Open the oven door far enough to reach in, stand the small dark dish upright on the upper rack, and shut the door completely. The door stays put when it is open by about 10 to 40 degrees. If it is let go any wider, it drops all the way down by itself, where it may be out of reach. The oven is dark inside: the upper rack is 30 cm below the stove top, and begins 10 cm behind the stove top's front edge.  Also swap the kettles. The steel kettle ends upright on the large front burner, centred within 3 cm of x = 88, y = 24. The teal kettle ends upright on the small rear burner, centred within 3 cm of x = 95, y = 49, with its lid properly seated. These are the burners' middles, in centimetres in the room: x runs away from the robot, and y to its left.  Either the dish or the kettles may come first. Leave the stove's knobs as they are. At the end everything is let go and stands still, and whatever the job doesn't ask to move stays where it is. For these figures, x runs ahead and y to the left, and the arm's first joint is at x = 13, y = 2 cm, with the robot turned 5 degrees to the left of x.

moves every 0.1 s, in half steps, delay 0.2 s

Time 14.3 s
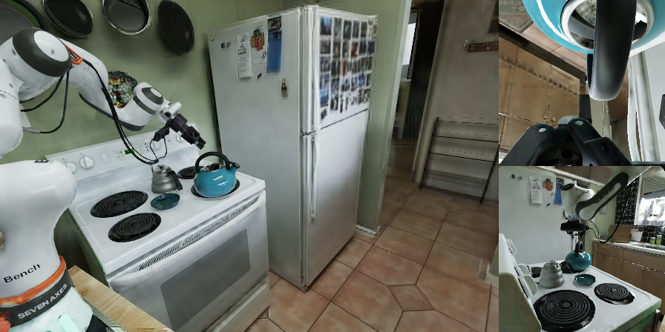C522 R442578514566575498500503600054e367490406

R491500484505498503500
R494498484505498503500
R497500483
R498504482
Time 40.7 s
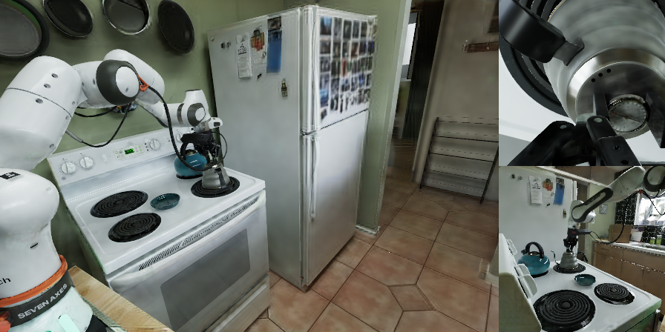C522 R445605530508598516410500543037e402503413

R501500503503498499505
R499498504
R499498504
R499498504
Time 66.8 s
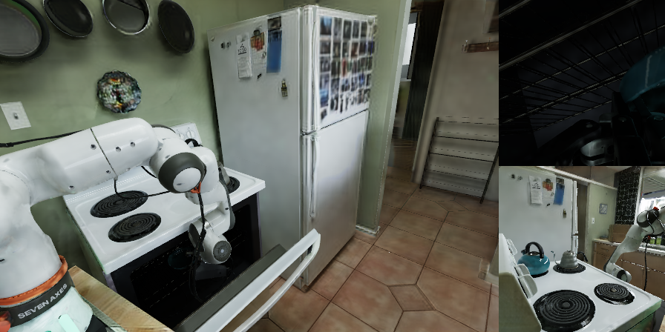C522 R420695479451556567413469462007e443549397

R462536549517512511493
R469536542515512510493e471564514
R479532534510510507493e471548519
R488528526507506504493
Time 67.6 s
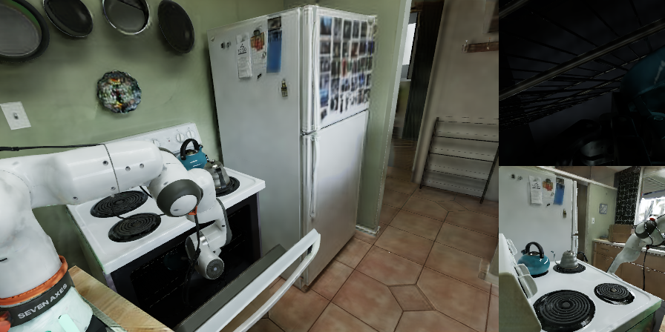C522 R411703487451544575414466463007e439564399

R499506504
R498506503
R496506502
R496506499
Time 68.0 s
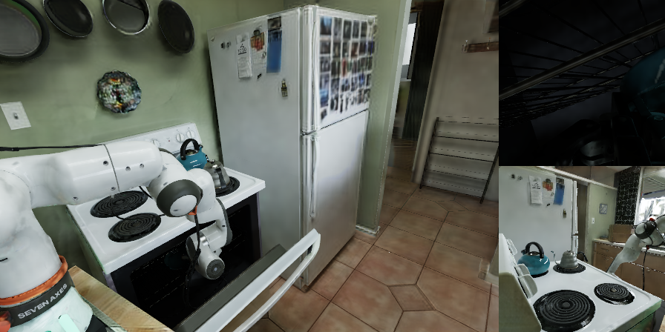C522 R412703488451543576413466463007e438565399

R496506499
R497504498
R498504496
R498504496
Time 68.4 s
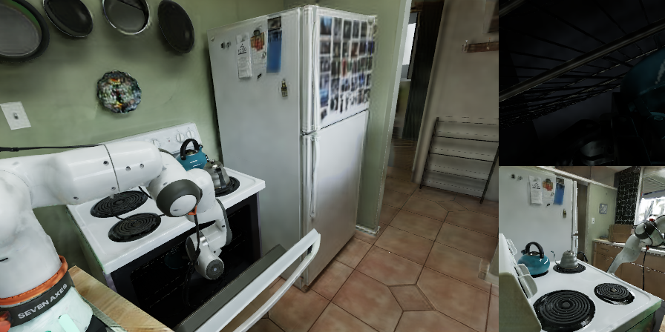C522 R412704488452543576413466464007e438565399

R498504496
R498504496498500499514
R498504496498500499512
R498504496498500499512
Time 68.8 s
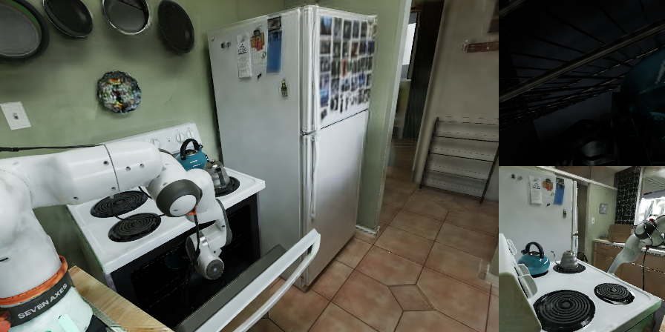C522 R412704488452543576413466464007e438565399

hold
R507494504
R508492506
R507492504
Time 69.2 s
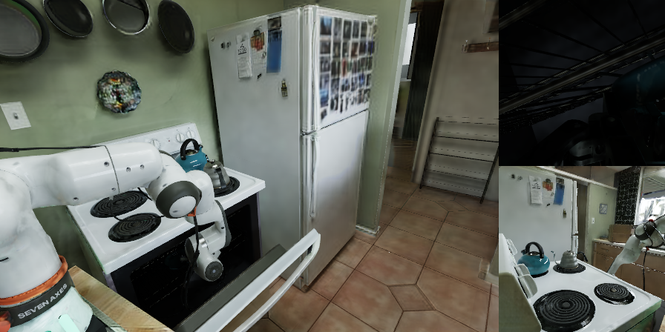C522 R411705487451544576413465464019e437566400

R502492501
R500492500
R500492500
R497492501
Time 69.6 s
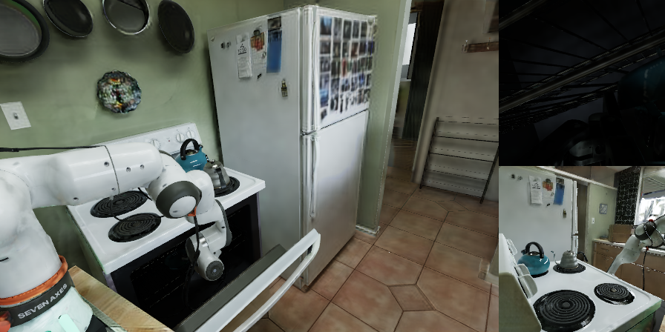C522 R412705488452544576413466465019e437566400

R501476496
R505460489498498499500
R523452470490494493500
R539446452482490491500
R557438432473486487500e510376514
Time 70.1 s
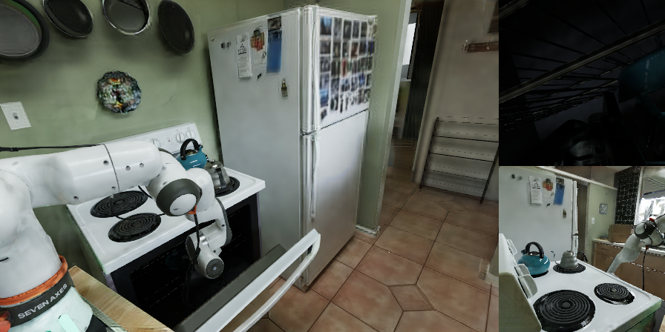C522 R412703488452545575413466465019e438563400

R567432415467482485500e502362518
R569426404463482487500
R564422401462484489500
R558420402463488494500
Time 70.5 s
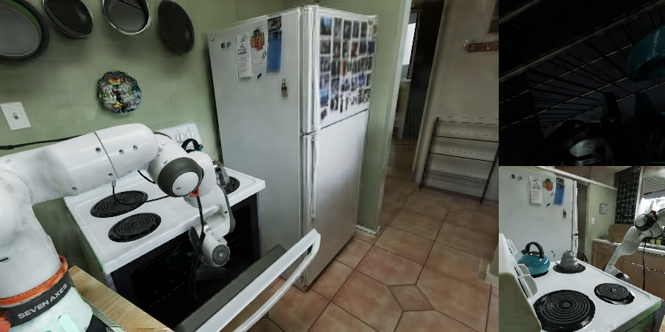C522 R422697481453557568412470465019e440550401

R553420399465492498500
R552422397466498501500
R552424397466502504500
R551424399469506506500
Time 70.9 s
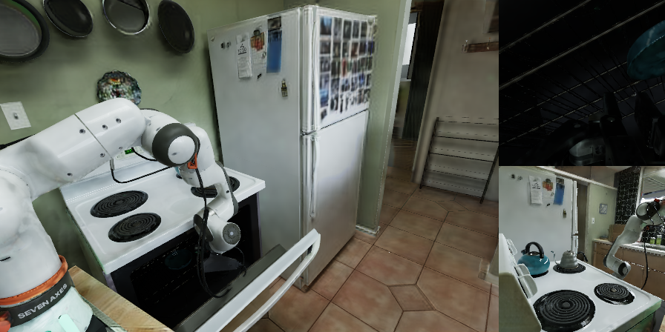C522 R434686470454569556411469466019e439533401

R551424399472508510500
R556420391473512516500
R562414382472516520500
R571416372474522524505
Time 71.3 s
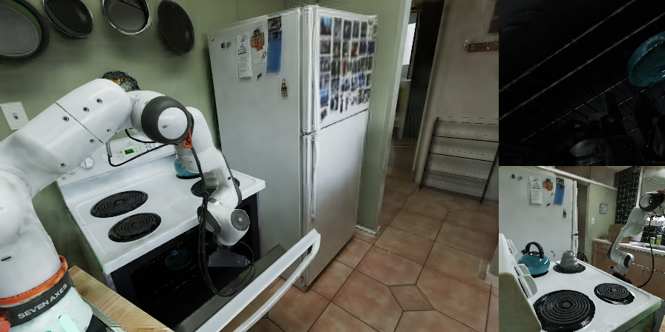C522 R446677457457577548410465475019e437520399

R576418365478526526505
R576430361482530531511
R578440358484532535507
R578458355486534536512
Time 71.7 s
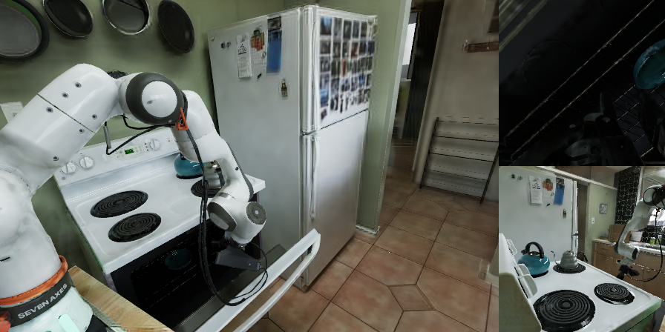C522 R460667440457579543411456491026e438511393

R579474356486536539507
R576494368487536537509
R576512380487534537500
R559528405489526534500
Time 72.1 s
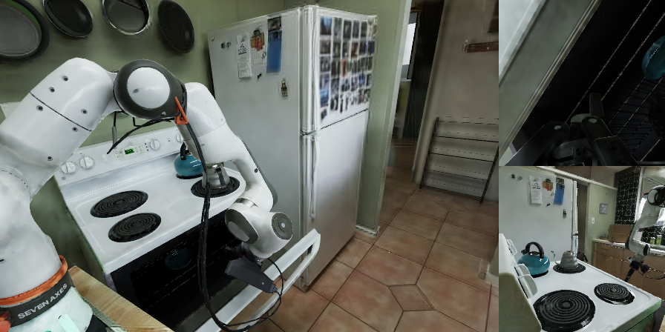C522 R474660418455576547418444511039e443508383

R542540427490518529500
R521536458493510522500
R504528479495502518500
R496518492496498514500
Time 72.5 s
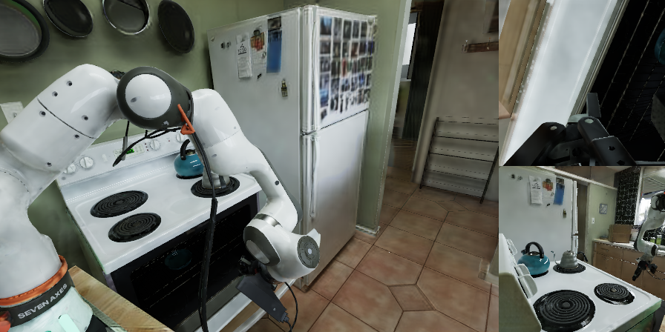C522 R484661403454573551428436526043e449512376

R494510494497496512500
R494508494498496511500
R493506493498496511500
R496508492499498509500
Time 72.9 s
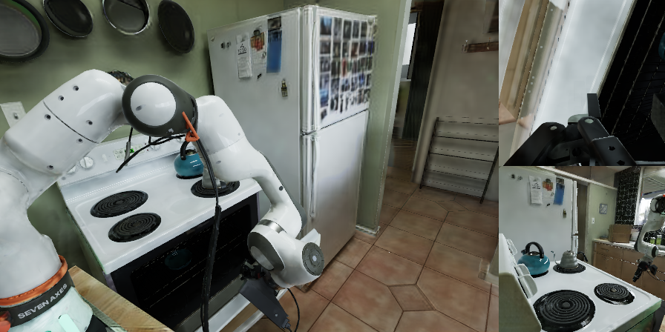C522 R485663403453572551430434528043e450515376

R498508492
R500506493
R501502496
hold
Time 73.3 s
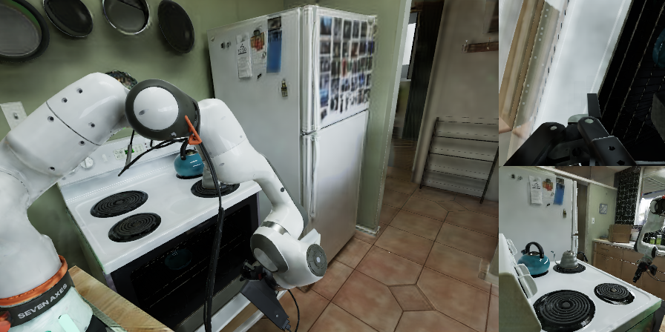C522 R484664402449570550432432527043e451517376

R502496501
R501494503
R499496502
R499496502
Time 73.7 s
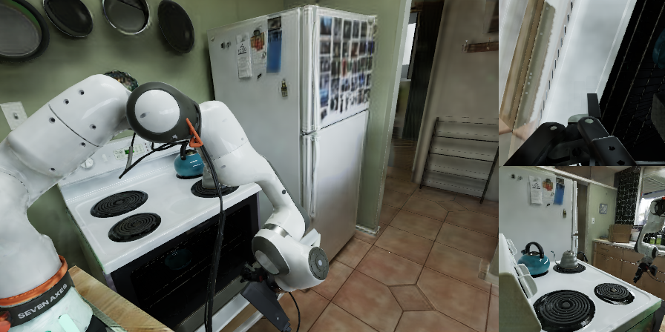C522 R484664401449570550432432527043e452518375

R499496502
R499496502
R499496502
R499496502
R499496502
R499496502
R499496502
R499496502
R497496501
R497498501
R494498501
R494500501
R496500499
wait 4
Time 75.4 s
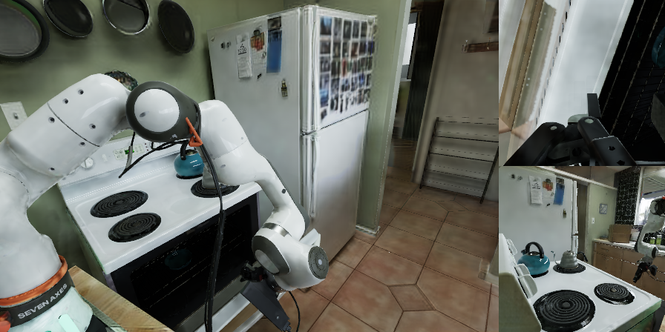C522 R484664402449570550433431527043e452518375

hold
R510518485497504501500
R520534470495508504500
R535564444492516512500
R548592424489522517500
R553612417488524521500
R548622421489524524500
R530616448490520522500
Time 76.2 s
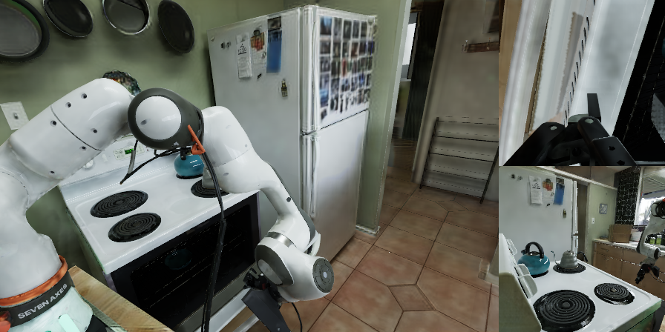C522 R487668395451570552438430535043e454522372

R515604474491514521500
R496592507492508516500
R483582532494504513500
R477572542497502508500
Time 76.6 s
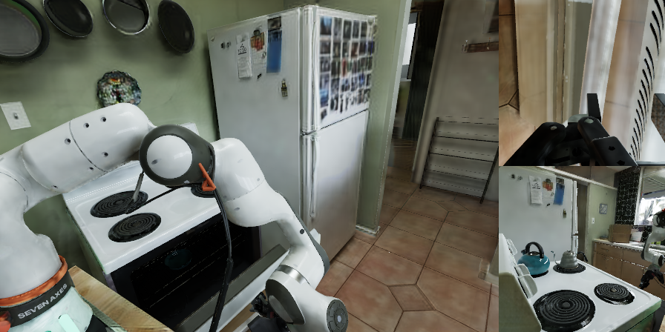C522 R490682386450567554450426545043e459536366

R477568545
R482564538
R488562533
R489552527
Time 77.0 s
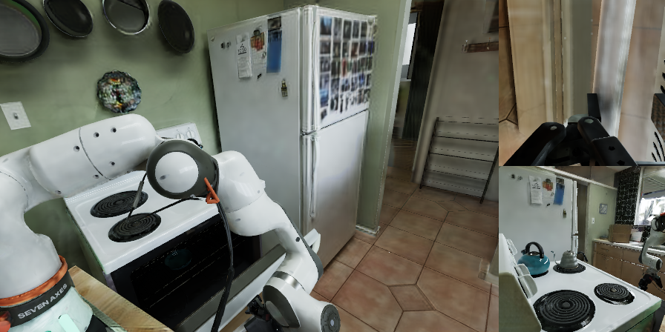C522 R485689390447566554454424547043e459543367

R497542519
R504534512499502497460
R508528510499502497460
R508526510499502497460
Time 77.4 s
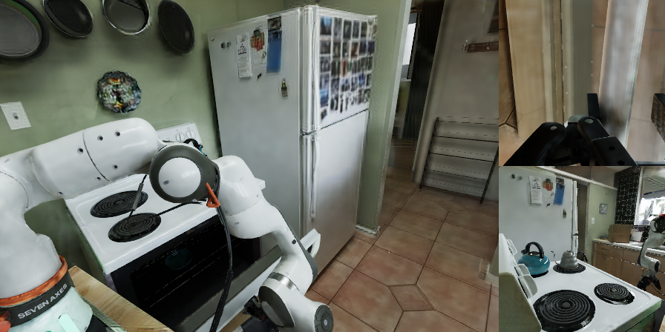C522 R483692393446566553454425547041e458545369

R502518516502502501469
R499514519503502502476
R499514519503502502476
R499514519503502502476
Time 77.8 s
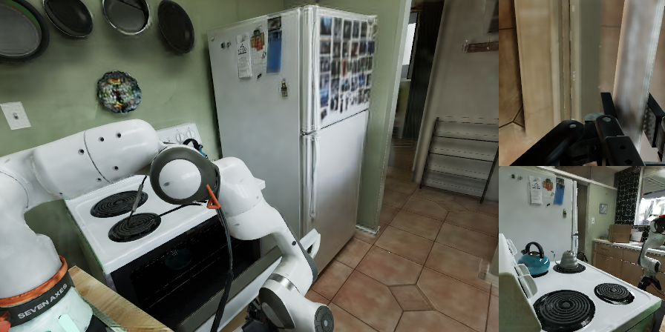C522 R484694392448567552453426548024e458546369

R499514519
R499514519
R499514519
R499514519
R487500530501502498490
R478486540498502496490
R457462560494502494490
R439438580492500490490
R414414604491498489490e455360578
R396396623490498486490e440342583
R382390637491498484490
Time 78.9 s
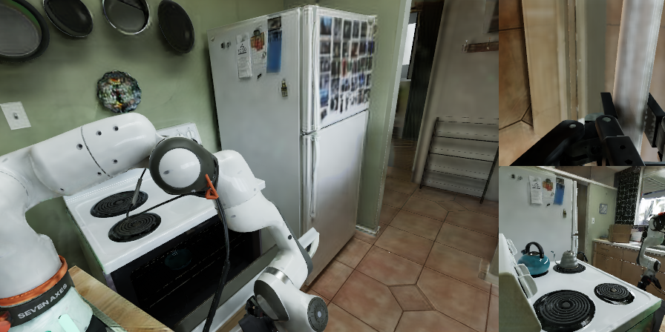C522 R482692393451571550451430552024e456540373

R373388646493498486490
R366394654494498487490
R365402655496500488490
R368416650493500488490
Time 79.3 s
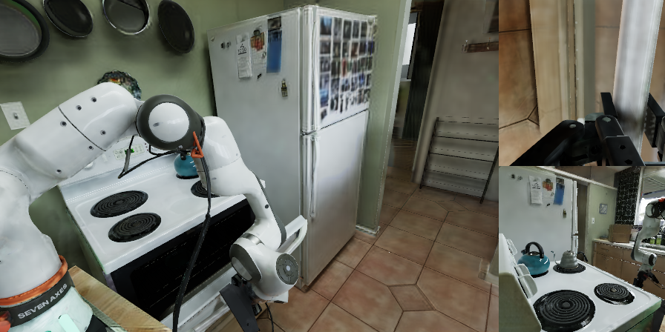C522 R472680404457580542445440558024e449522383

R500500500500500500490
R500500500
R512508486
R516510484
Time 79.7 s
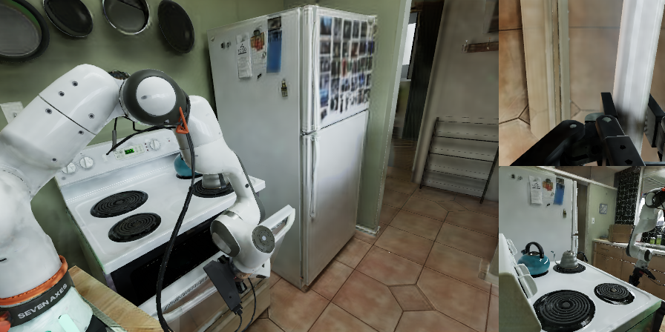C522 R463673413459582540443443559024e442511388

R516510484
R516510484
R516510484
R516510484
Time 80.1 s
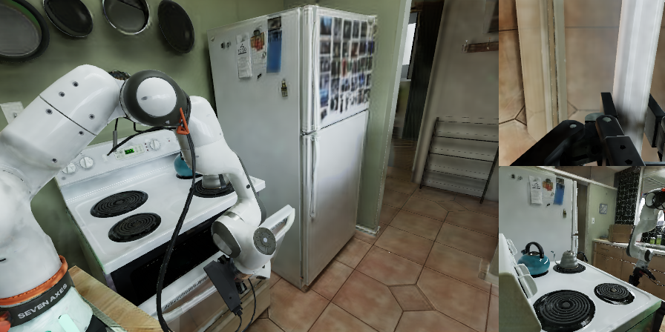C522 R463673413458581541444441559024e442512388

R516510484
R513510484
R512508486
R512508486
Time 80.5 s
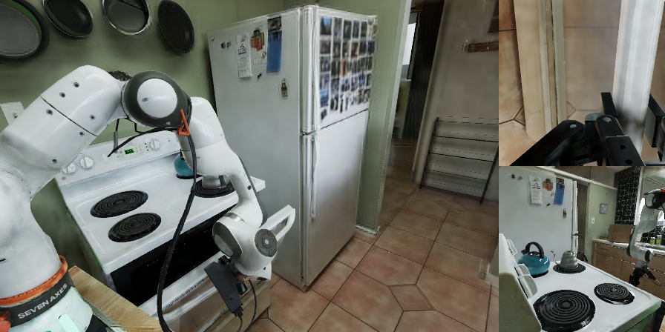C522 R463673413457580541445440558024e443512387

R511508488
R511508488
R497498501496498495490
R484488516494498491490
R464476536491498489490
R444462554490498486490
R426452575488498485490
R410444591489498488490
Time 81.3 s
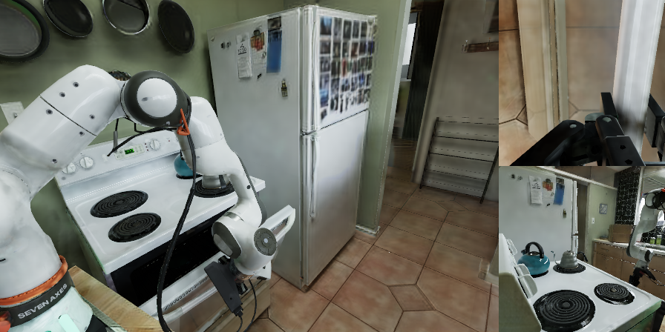C522 R463673413459582540443442559024e442511388

R405444595489498488490
R404448597492498490490
R409454593495500489490
R416462586495502489490
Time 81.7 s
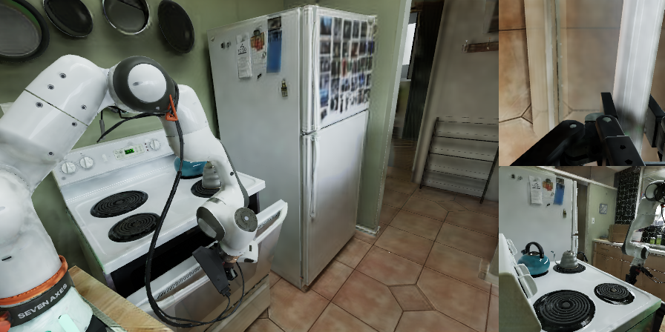C522 R455667421463586534439450562024e433504393

R424468577492502490490
R432474570492502490490
R442480558492502490490
R452484550494502491490
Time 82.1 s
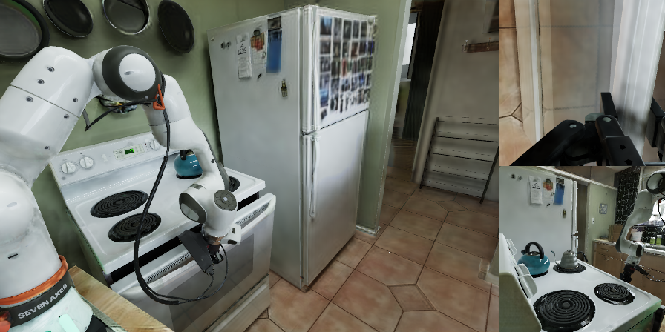C522 R443662433466589532437454563024e425498397

R461488541494502491490
R468490534494504491490
R482494519496504492490
R492496509497504493490
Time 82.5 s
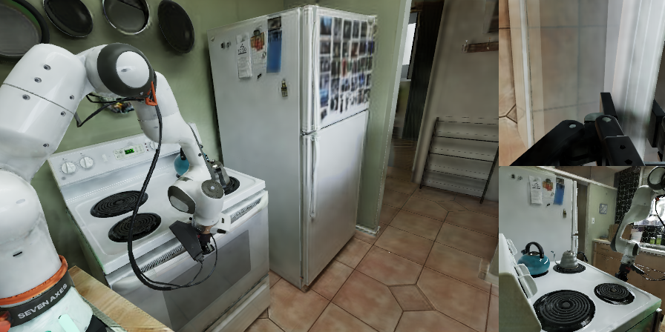C522 R435660441468590529436457563024e419496400

R501498498497504493490
R505498496497504493490
R505498496497504493490
R505498496497504493490
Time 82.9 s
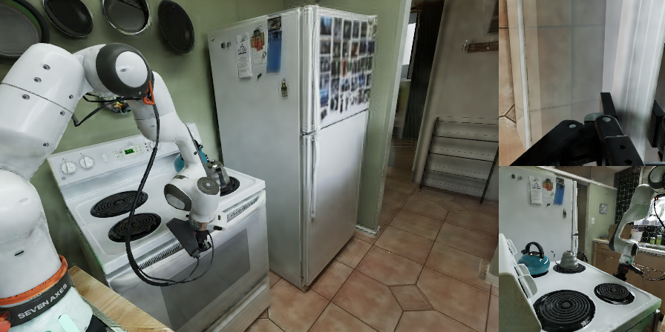C522 R433660443469591529436458564024e417496400

R505498496497504493490
R505498496497504493490
R505498496497504493520
R505498496497502493520
R505498496497502493520
R501498496499502494512
R497498498
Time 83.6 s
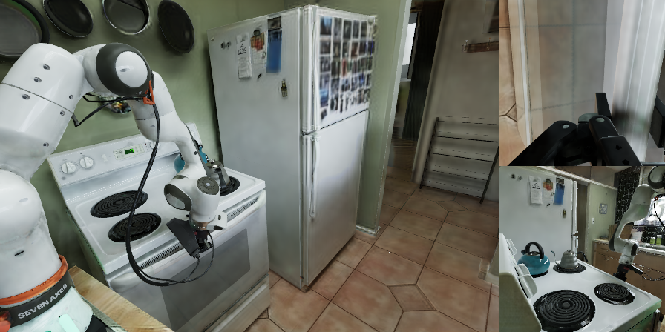C522 R434660443470591529435458564035e417496401

R492498497
R492498497
R493496496
R494496494
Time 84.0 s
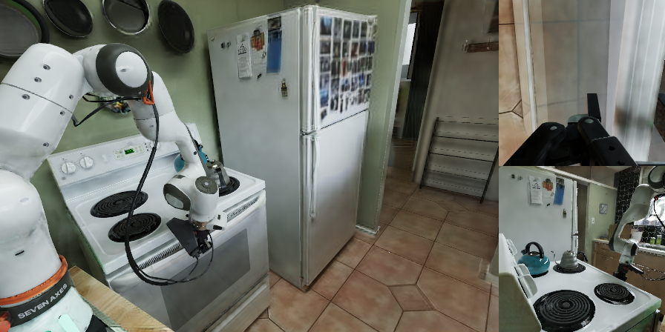C522 R435660443472592529436460566043e417496401

R497496493
R499496494
R499496497
R507474493
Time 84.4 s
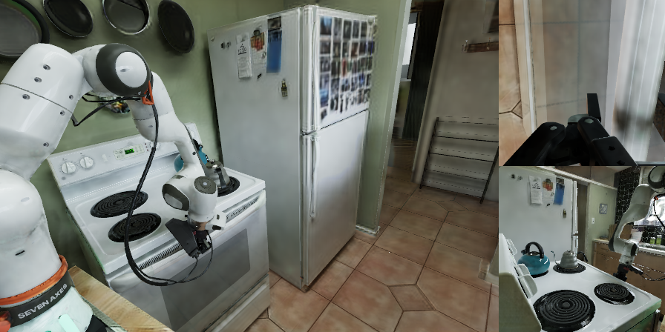C522 R434660443472592528435460565043e416496401

R515454488
R528420473
R535394458
R539376437499502504508
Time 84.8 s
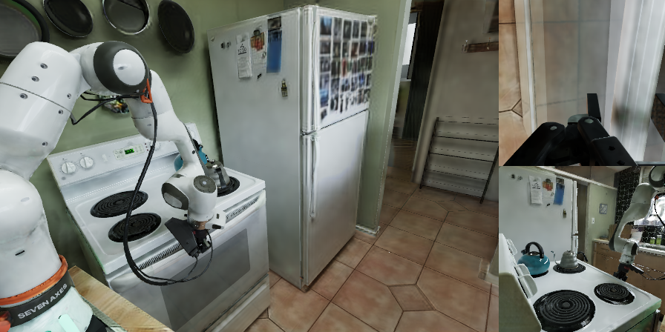C522 R435658442473592528434461564043e415493399

R535366422500504507508
R531370415500504507530
R526378414499504509525
R513402430499502509533
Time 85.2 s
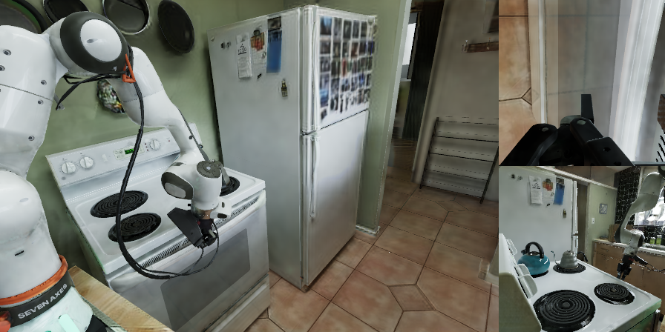C522 R443643434475593528433462564053e411483390

R505422446499502509524
R496450466500502507515
R491472482497502508506
R489486491497502508500
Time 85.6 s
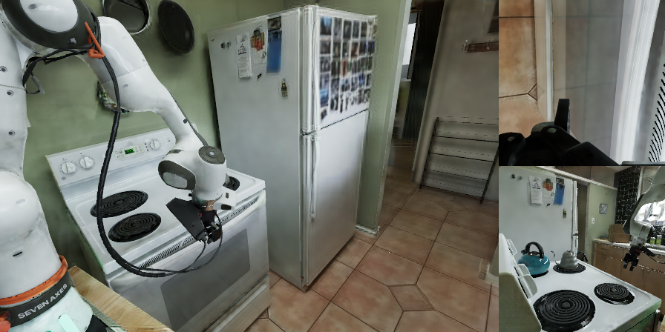C522 R448630424474592529433461564084e406473378

R492494494496502507500
R496496495496502507500
R495494497496502507500
R498494499498502506500
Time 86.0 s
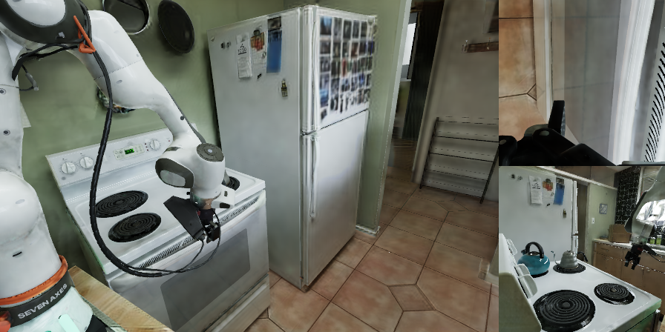C522 R447628423474592529434461564087e405472375

R502494501
R503496502
R505498503
R505500503
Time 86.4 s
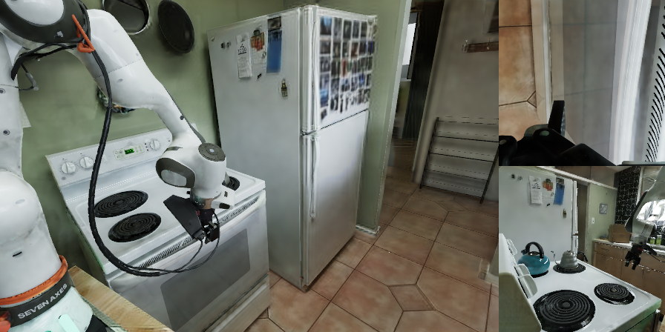C522 R446627422472592528435460565087e405472375

R502500504
hold
hold
hold
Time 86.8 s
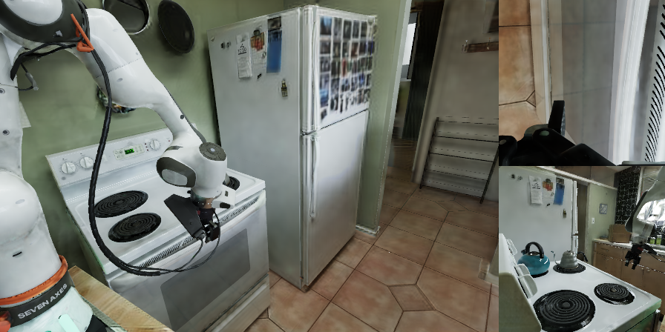C522 R446627422472592529436460565087e405471375

hold
hold
hold
hold
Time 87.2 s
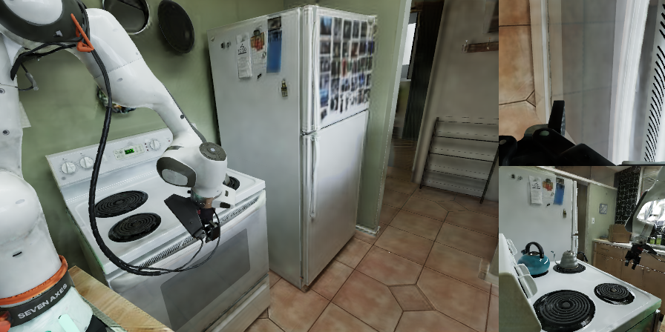C522 R446627423472592529436460565087e405471375

hold
hold
hold
hold
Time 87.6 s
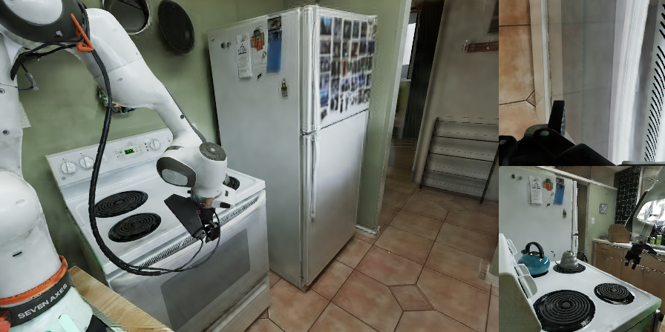C522 R446627423472592529436460565087e405471375

hold
hold
hold
